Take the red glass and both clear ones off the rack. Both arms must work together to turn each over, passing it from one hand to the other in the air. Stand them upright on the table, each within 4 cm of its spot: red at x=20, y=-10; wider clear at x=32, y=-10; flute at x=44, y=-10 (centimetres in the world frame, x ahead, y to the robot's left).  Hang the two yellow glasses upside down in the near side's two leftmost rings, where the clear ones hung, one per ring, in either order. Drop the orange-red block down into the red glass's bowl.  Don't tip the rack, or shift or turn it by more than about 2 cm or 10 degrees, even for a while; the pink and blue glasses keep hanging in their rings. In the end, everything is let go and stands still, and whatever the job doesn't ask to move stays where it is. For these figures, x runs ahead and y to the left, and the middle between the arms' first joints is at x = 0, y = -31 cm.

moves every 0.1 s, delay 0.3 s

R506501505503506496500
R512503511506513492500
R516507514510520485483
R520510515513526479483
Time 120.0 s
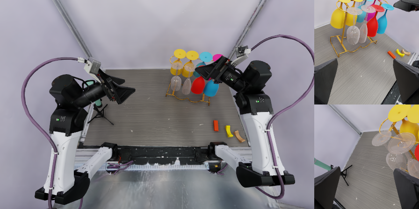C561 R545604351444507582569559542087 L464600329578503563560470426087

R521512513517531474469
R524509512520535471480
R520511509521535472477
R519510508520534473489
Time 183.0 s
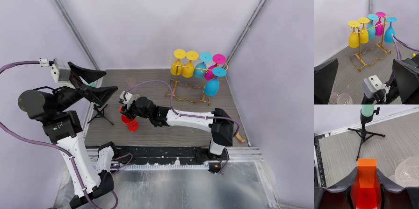C561 R443656325409524534535501594025 L451586324578487561561499421086

R502520499499500497490
R501517499
R500514499
R500513499
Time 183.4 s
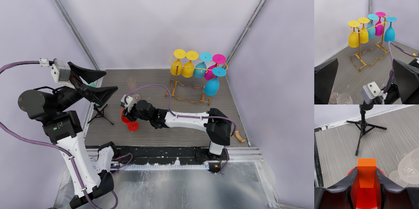C561 R444661325410526533535501594025 L451586324579487561561499421086

R500513499
R500513499
R500512499
R500508499
R500502499
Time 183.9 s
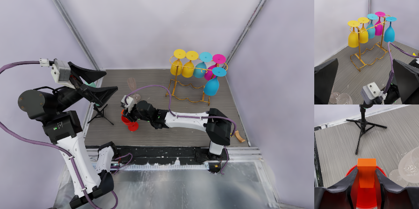C561 R444663325410527533535501594025 L451586324579487560561500421086

R500498499
R500497499
hold
hold
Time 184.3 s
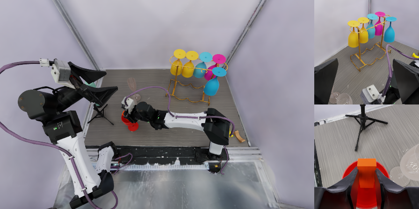C561 R444665325410528533535501594025 L451586324579487560561500421086

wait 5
R500499500500500500524
R500499500500500500524
R500499500500500500522
hold
hold
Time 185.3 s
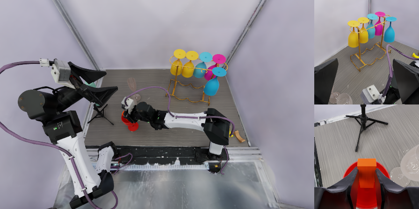C561 R444665324410528533534501594035 L451586324579487560561500421086

hold
hold
R502502500499500498500
R503505499499500497500
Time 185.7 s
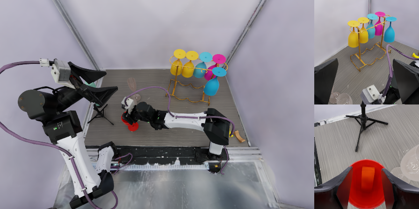C561 R444665324410528533534501594047 L451586324579487560561500421086

R505503498498500495500
R506500498498500494500
R510488500498500493500
R512472503498500494500
R518453509499501496506
R524440512500501498506
R535434521501502499510
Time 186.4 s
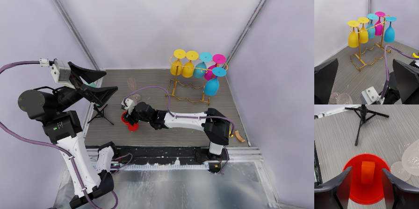C561 R445667324412536532534501594047 L451586324579487560561500421086

R542436528502503498506
R548445532501503497510
R551453532501502497506
R553461532501502496510
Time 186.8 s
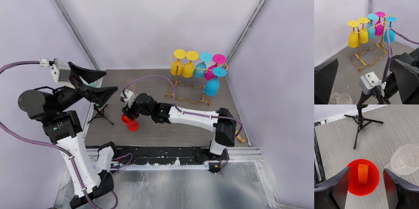C561 R450651327412534534536501593056 L451586324579487560561500421086

R555464532501501496506
R555465533501501497510
R556466533501501498507
R557470533501501498510
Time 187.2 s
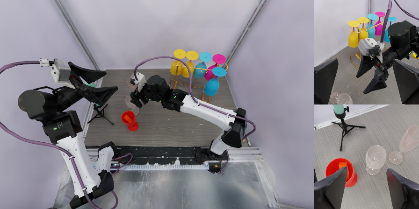C561 R465635342415534540542499591068 L451586324579487560561500421086

R557473532501501498506
R557476532501500498509
R557479531501500498506
R557482532501500498506
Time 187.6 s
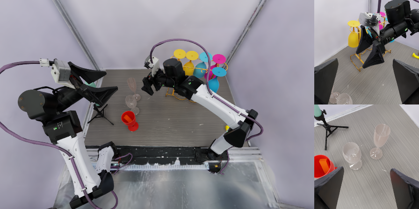C561 R480627354417533545547498588078 L451586324579487560561500421086

R556487532500500498500
R554494534499500497500
R552501537497500496500
R551509539495501496500
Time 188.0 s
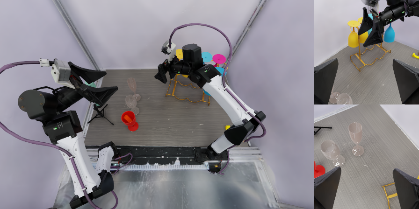C561 R498619368420532551552496585085 L451586324579487560561500421086

R552512539494501496500
R551510537494502496500
R550505537495502497500
R539503536498502498500
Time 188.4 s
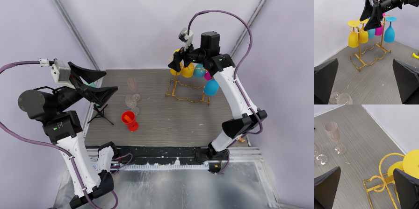C561 R519615383424531557558494581086 L451586324579487560561500421086

R531505535500503498500
R513510530501502498500
R499510528502501499500
R492514521
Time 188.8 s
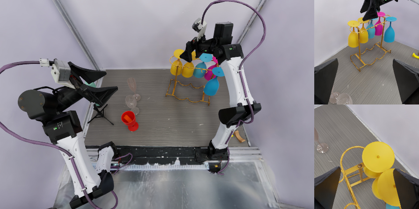C561 R533612397429531563564491577086 L451586324579487560561500421086

R490514518
R491515511499499499500
R492518507496499499500
R496516506496499499500
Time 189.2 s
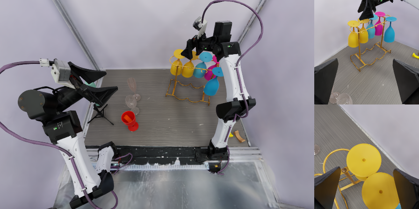C561 R533614403429530564564490576086 L451586324579487560561500421086

R499514506497500500500
R500511504
R500509504
R500506502
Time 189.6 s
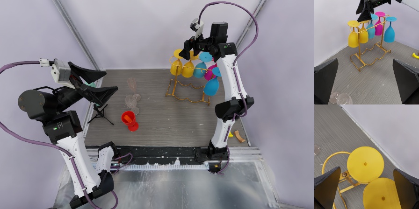C561 R531617404429531563563490577086 L451586324579487560561500421086

R500503502
R500503502
R500503502
R500503502
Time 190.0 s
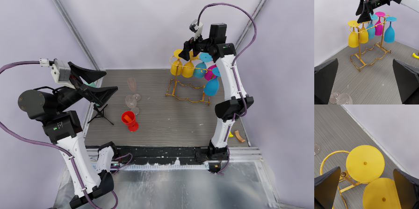C561 R531618404429532563563491577086 L451586324579487560561500421086

R500503502
R500503502
R500503501
R500503501
R500502501
R500502501
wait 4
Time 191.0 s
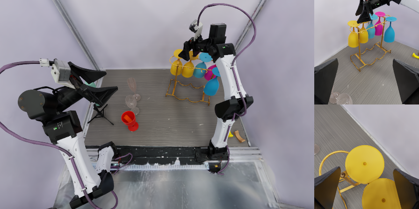C561 R531619405429532562563491577086 L451586324579487560561500421086

hold
R500495505503502500500
R499491511506505501500
R496494515507507502500
R493500515506508503500
R491505510504507503500
R492500504504506502500
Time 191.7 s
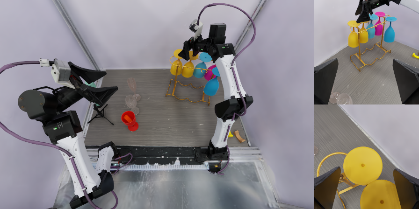C561 R531619407430530565565490575086 L451586324579487560561500421086

R495491499505504502500
R498493496503503500500
R499497496502502499500
R500500495
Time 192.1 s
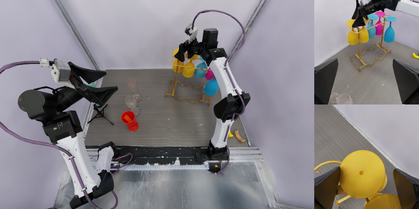C561 R526625411431528567568492573086 L451586324579487560561500421086

R500503494499502498500
R502506492497502498500
R502506492496502497500
R502506492497502497500
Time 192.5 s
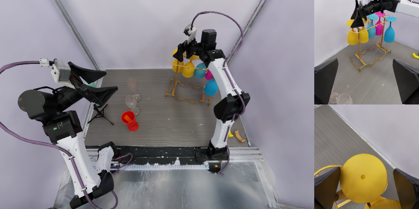C561 R525625411431526567568491573086 L451586324579487560561500421086

R502506492497502497500
R502506492496502497500
R502506492496501498500
R502506492496501498500
R502506492496501498500
R502506493496501498500
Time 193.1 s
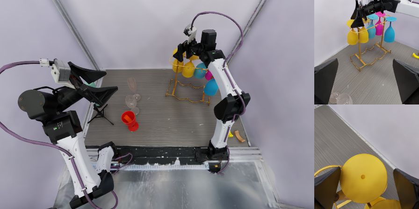C561 R525625411431526568568491573086 L451586324579487560561500421086

R502506494497500498500
R502498498
R502497498
R502497498
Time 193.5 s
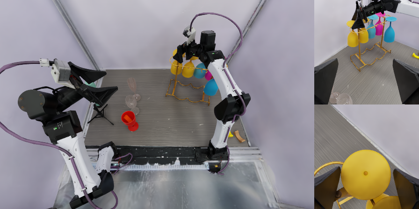C561 R525627410432529567569492572086 L451586324579487560561500421086

R501497498
R500497499
R499498500
R499498501
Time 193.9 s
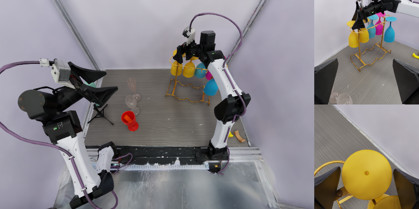C561 R525627409432530567568492572086 L451586324579487560561500421086

R500498501
R500498501
R500498501
R499498501
R499498501
R499498501
R500498501
R500498501501500501460
R500498501501500500460
R500498501500500500460
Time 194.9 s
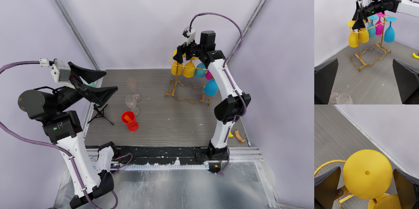C561 R525627409432530567568492572086 L451586324579487560561500421086

R499498500500500501460
R499498500500500501460
R499498500500500501460
R501500500498501500490
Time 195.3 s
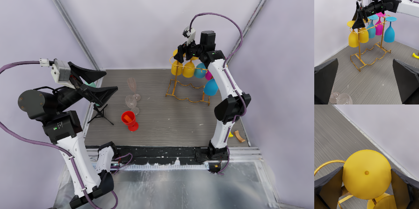C561 R525627409432530567569492572075 L451586324579487560561500421086

R504502499496502499490
R506498501496505500490
R507495505497508500490
R507491509498511501490
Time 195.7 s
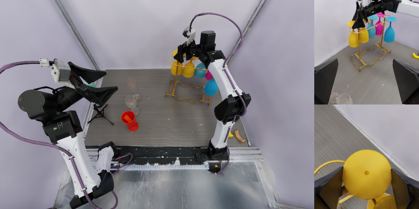C561 R525627409433531567569492572075 L451586324579487560561500421086

R508489512499514502490
R506494513500511502490
R502502513499507501490
R502506515499503500490
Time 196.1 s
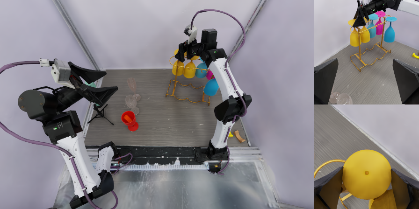C561 R527624408437532570573495568075 L451586324579487560561500421086

R503506518
R504506523
R504507524
R506504524502501500490
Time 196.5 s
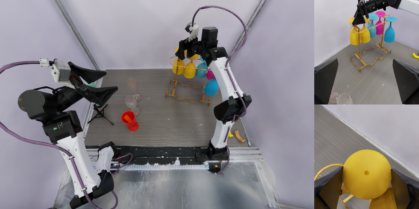C561 R528622409440532574577497564075 L451586324579487560561500421086

R508502523504502500490
R508502518504502500490
R506499514504501500490
R505498513504501500490
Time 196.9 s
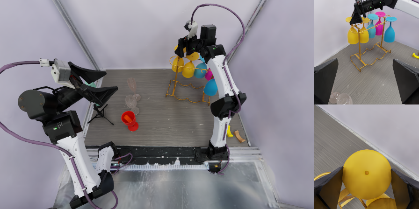C561 R528623414441532574577497563075 L451586324579487560561500421086

R504498513504501500490
R504499513504501500490
R504500513503501500490
R504501512503501500490
